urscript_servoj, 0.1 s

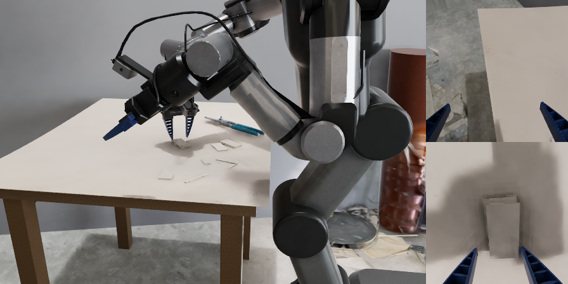R joints -62 -55 72 -85 107 -68 14, 399 -222 26, 1 0 -100, 83 56 1, 50. L joints -5 10 5 -138 -163 -82 -88, 430 214 196, 78 -13 -61, -15 -99 2, 101. Camera 113 1011 483, 13 -92 -36, -99 -14 0
servoj([-1.0902, -0.9575, 1.2636, -1.4836, 1.8622, -1.1930, 0.2394]) # right
rq_move(130) # right
servoj([-0.0822, 0.1668, 0.0899, -2.4005, -2.8418, -1.4245, -1.5412]) # left
rq_move(0) # left

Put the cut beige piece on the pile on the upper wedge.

servoj([-1.0521, -1.0356, 1.2875, -1.7609, 1.9505, -1.2207, 0.4877]) # right
